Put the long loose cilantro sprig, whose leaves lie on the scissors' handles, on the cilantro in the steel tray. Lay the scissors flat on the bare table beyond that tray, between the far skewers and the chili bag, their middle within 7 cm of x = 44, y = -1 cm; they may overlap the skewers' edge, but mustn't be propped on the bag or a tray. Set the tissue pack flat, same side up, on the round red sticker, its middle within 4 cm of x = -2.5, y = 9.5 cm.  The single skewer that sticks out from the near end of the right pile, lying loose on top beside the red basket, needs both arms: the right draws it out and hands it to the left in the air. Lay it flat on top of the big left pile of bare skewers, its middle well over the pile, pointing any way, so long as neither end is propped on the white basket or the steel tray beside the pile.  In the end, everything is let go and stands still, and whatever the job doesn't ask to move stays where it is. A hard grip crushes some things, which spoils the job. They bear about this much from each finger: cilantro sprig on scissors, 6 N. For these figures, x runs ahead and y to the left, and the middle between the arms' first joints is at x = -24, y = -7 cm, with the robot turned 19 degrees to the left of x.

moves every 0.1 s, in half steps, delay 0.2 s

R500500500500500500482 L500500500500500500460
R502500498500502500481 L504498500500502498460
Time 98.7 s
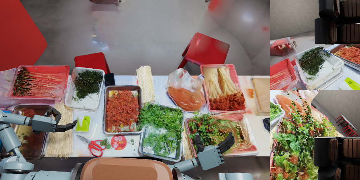C562 R602762311504563577400503503145e593757235 L391761343501538593600500499147e360746278

L504498500500502498462
Re489498486 L502500500500500500467e485496489
Re491498486 Le485496489
hold
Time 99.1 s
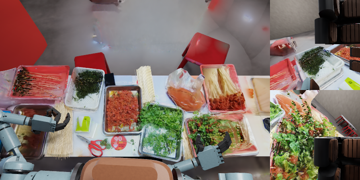C562 R602762312504563578400503503123e593757235 L391760343501538593600500499065e360746278

hold
hold
hold
hold
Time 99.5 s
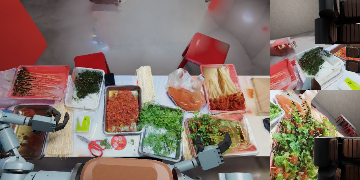C562 R602762311505563578400503504123e592757234 L391761343501538593600500499067e359745277

L504504498e502502496
L516514493492496498500e512510493
L529528487482492497500e526520491
L545538480478490495500e541528486
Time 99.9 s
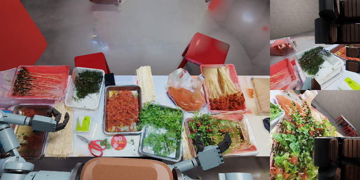C562 R602762311505563578400503503123e592757234 L392762342500541591600500500067e361747276

L559544473472488493500e553534482
L569546467466486492500e563536479
L578544462462484492500e571534475
L586538458460482490500e579532470
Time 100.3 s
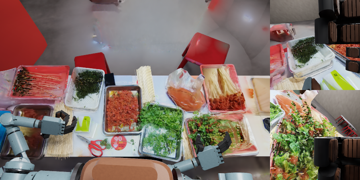C562 R602762311505563578400503503123e592757234 L404771336494560579599496510067e371753272

L590530454458480490500e585528468
L592520454457480488500e587522468
L592508456457478486500e587516468
L588500458457478488500e585510470
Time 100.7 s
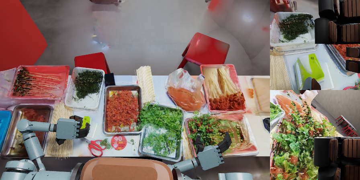C562 R602762311505563578400503504123e592757234 L423778326489584553596496527067e388759266

L578492462461480488500e579502474
L571484469465482488500e571498477
L563482473469484487500e563494479
L547482480475486489500e549494484
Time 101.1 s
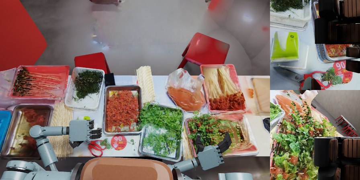C562 R602762311505563578400503503123e592757234 L440777318491597522590499543067e405760261

L533486486482490493500e536494488
L520492493490494496500e520496493
L508496498e506498498
hold
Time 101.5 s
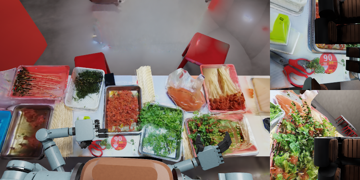C562 R602762311505563578400503503123e592757234 L448774315495600508587500550067e413759258

hold
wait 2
L502502502502502500500e498500504
L506508506506508500500e494500510
L510516510510516500500e489500519
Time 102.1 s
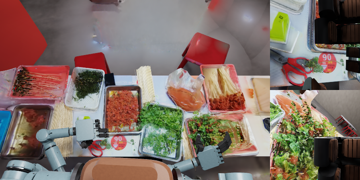C562 R602762311505563578400503503123e592757234 L449774315495600508587500550067e413759258

L515522515514522499500e485500527
L519528515516528501500e481498533
L523536513520532501500e480496537
L522540509520534501500e478494539
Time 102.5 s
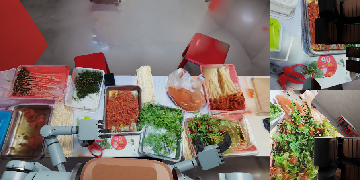C562 R602762311505563578400503503123e592757234 L452779318497598520594495535067e411759263

L520544505518536501500e474492543
L516548499518538501500e472490545
L510548494518538503500e472488543
L502546490516536503500e474488541
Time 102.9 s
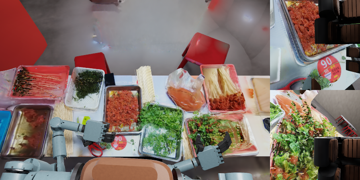C562 R602762311505563578400503503123e592757234 L456789319505593536599492507067e406757272

L493542486512532501500e476486539
L487538485508528502500e477486533
L485532487506522502500e481488529
L488524491504516502500e487490521
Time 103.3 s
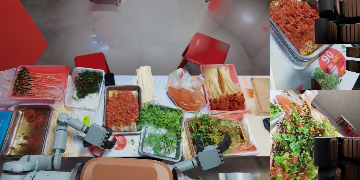C562 R602762311505563578400503503123e592757234 L456799316514589544598494481068e401755279

L492514494502510502500e493494512
L496504498e496498506
hold
hold
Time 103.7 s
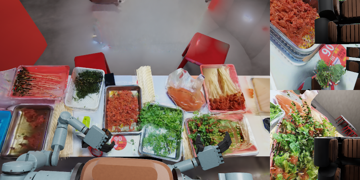C562 R602762311505563578400503503123e592757234 L454802315516588544596496473068e398753283

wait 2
L502506502e500498504
L504522508e503494514
L505538512500498498500e503488524
L504546508e503486528
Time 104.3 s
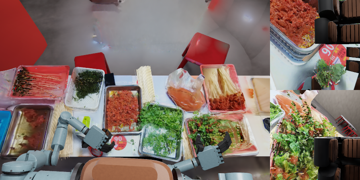C562 R602762311505563578400503503123e592757234 L454805315516588544596496472068e398752284

L502542502e503484528
L500524498e501490518
L500508498e500494508
hold
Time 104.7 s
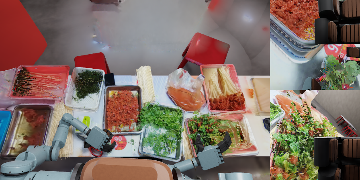C562 R602762311505563578400503503123e592757234 L455813316517588544596495473068e399750289

hold
hold
hold
L500500500500502502483
L500500500500502502483
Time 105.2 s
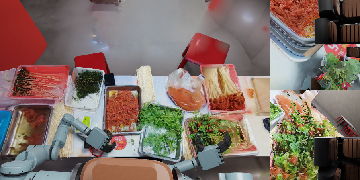C562 R602762311505563578400503503123e592757234 L455813316517588544596495473068e399750289

hold
hold
hold
hold
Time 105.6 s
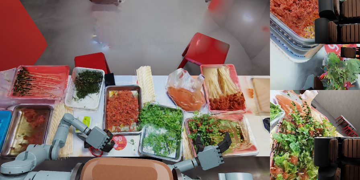C562 R602762311505563578400503503123e592757234 L455813316516588544596496473052e399750289

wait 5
L500500500500500500508
L500500500500500500508
hold
hold
hold
hold
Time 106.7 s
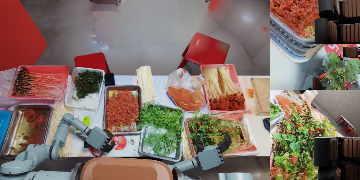C562 R602762311505563578400503503123e592757234 L455813316516588544596496473057e399750289

hold
hold
L500500500500500500491
L500500500500500500491
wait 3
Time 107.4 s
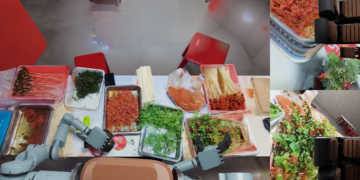C562 R602762311505563578400503503123e592757234 L455813316516588544596496473051e399750288

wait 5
L502482492
L501466484
L501446484
L501428484
L503416488
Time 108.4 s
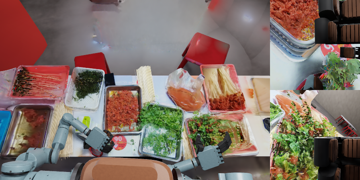C562 R602762311505563578400503503123e592757234 L455806314515589543596497472051e399753284

L505408486
L504446494
L502490500
hold
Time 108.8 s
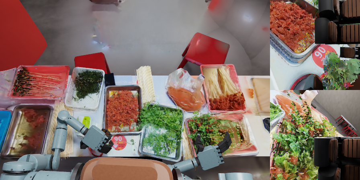C562 R602762311505563578400503503123e592757234 L456789311517588544596496472051e400755279

hold
L504500502500498498500e502500500
L520498507500496494500e506500498
L541496512502492490500e512500497
L557496517503488488500e518500493
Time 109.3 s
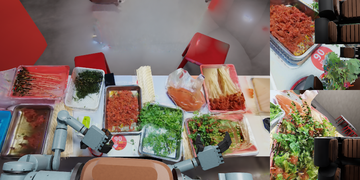C562 R602762311505563578400503503124e592757234 L457790312517588544596495474051e401755278

L573496521501486484500e522500491
L585494524501482482500e526500491
L591490530501478482500e529500487
L598490532501474482500e533498486
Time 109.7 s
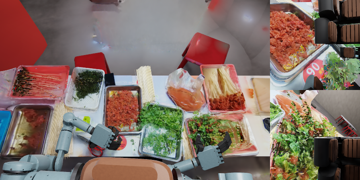C562 R602762311505563578400503503124e592757234 L473789317522584549598484485051e405755276

L600492532499472482500e535498484
L600494532495472484500e539496486
L596500532493470488500e541494486
L589506528494468492500e539492482
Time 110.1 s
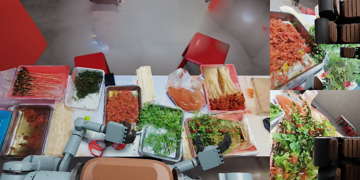C562 R602762311505563578400503503124e592757234 L494787325522582553595471506051e413755273

L581514524492468496500e539492482
L577520519490470500500e539490484
L569524511490472506500e539488484
L558532501490476508500e537488484
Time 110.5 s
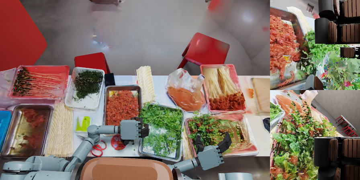C562 R602762311505563578400503503124e592757234 L513790331511584553590469531051e421753270

L552536494488478511500e535486486
L543538486489480515500e531486487
L535538482491484516500e529486487
L529540477491486516500e528486489
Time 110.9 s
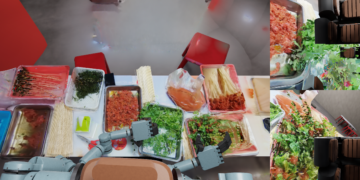C562 R602762311505563578400503503124e592757234 L523798331493588548585480549051e429750266

L521534477491488516500e524488491
L515528477493492514500e520490493
L511522481497494512500e516492493
L507518484496496510500e512494495
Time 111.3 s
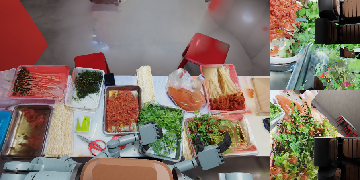C562 R602762311505563578400503503124e592757234 L528806327478589541582493558051e434748264

L506508490e506496498
L502502496e502498500
hold
hold
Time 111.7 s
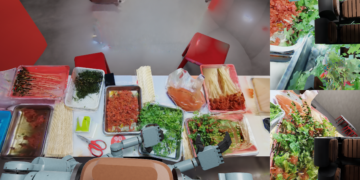C562 R602762311505563578400503503124e592757234 L529808325473588539581498559051e435747264

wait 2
L500500500498500500523
L500500500498500500523
L500500502500500500510
hold
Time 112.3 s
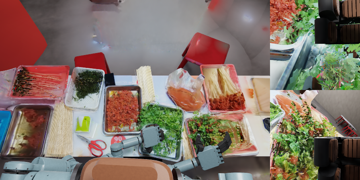C562 R602762311505563578400503503124e592757234 L529808324474589538581498559068e435747264

hold
hold
L492470500500500500507
L486440499500500500507
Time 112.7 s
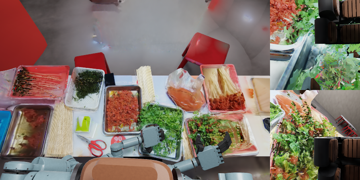C562 R602762311505563578400503503124e592757234 L529809324473589538581499559069e432748264

L476418499496504490520
L466412494485506481518
L460404498487506481524
L458406494483506479519
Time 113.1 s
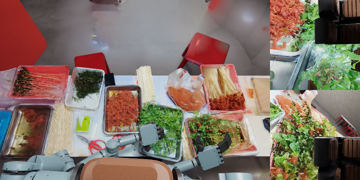C562 R602762311505563578400503503124e592757234 L525792322482594529581497558090e419752270

L476446497491504488508
L490494504
hold
hold
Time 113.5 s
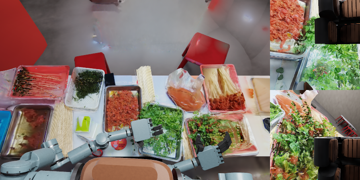C562 R602762311505563578400503503124e592757234 L520779321492597523582493556107e406752279

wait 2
L500498502500500498500e502502494
L498488508496494492500e503506484
L493478518489488486500e505510470
L485470531487482481500e508514458
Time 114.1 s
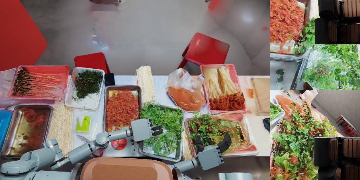C562 R602762311505563578400503503124e592757234 L520779322493597522581493558107e407753277

L472470543483476477500e510516446
L450476556481470475500e513516435
L425490571483462475500e513514425
L399504573483456477500e510512421
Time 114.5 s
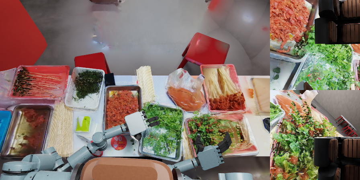C562 R602762311505563578400503503124e592757234 L513772332507599511568488572107e409756266

L369520570483452481500e510508417
L345540563487450487500e510502417
L322554546490448494500e508498416
L307564527490448502500e504494420
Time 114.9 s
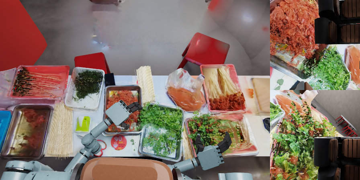C562 R602762311505563578400503503124e592757234 L486776347519598505536488592108e411757250

L300566505492450506500e504490422
L307562483492454510500e503486428
L318554466495460516500e501484434
L340540459497468518500e499484444
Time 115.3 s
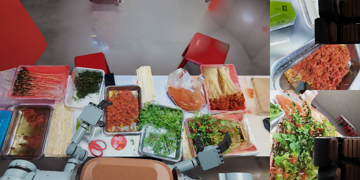C562 R602762311505563578400503503124e592757234 L444788350513599506501494600108e412756234

L368528460497474516500e500486456
L406518466497482514500e501488468
L445510478498490510500e499492480
L478504491e500496492
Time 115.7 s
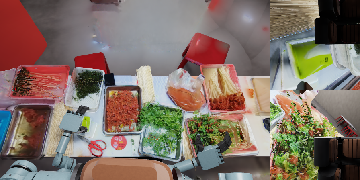C562 R602762311505563578400503503124e592757234 L416794342500600505482495598108e412753225

L494502496
L496500498
hold
L496500498
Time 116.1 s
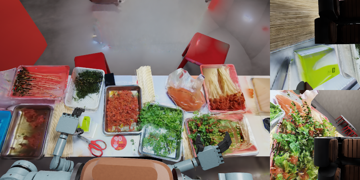C562 R602762311505563578400503503124e592757234 L414795341499600505480495598108e412752223

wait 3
L500512500
L500524500
L500528500
L500526500
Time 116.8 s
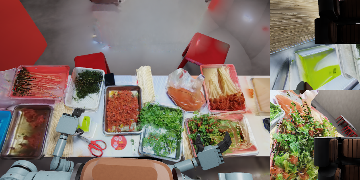C562 R602762311505563578400503503124e592757234 L414797340498600505481495598108e413752224

L502526498500498498500
L502516500
L500516500
L500524500
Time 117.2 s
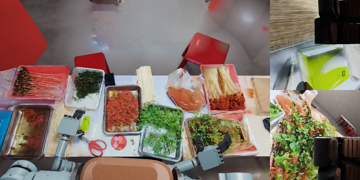C562 R602762311505563578400503503124e592757234 L414802340499600505480495598108e415753226

L500528500
L500526500
L500518500
L500516500500498500500
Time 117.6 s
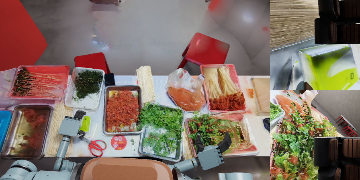C562 R602762311505563578400503503124e592757234 L414808340499600505480495598108e416754228

L500520500
L502512500
hold
L500500500500500500473
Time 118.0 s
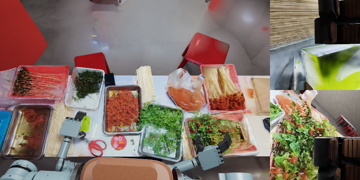C562 R602762311505563578400503503124e592757234 L414811340499600505479495598108e416754230

L500500500500500500473
L500500500500500500495
hold
hold
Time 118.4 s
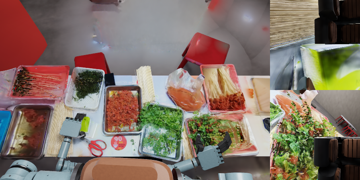C562 R602762311505563578400503503124e592757234 L414811340499600505479495598088e416754229

hold
L502480496
L504458492
L509444482
L517434473
L518430465
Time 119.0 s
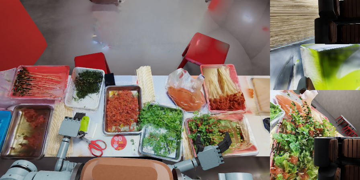C562 R602762311505563578400503503124e592757234 L415803338499600505478495597088e417751225

L520426463
L513458479
L504494494
hold
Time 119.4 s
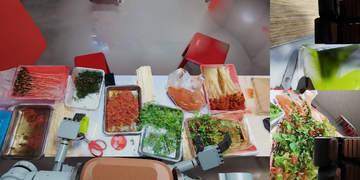C562 R602762311505563578400503503124e592757234 L419790332499600505479495598087e418747216

hold
L516496505502504498500e496504504
L561486523510520494500e485516521
L618472539517542487500e470532543
L662464535521560485500e457542566
